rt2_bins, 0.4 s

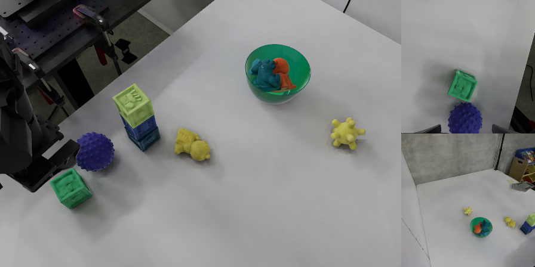R 390 -225 152, 0 -22 -98, -98 -19 4, 74. Camera 752 -237 701, -31 34 -89, 75 66 0

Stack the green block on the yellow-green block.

0 132 118 87 125 124 82 0
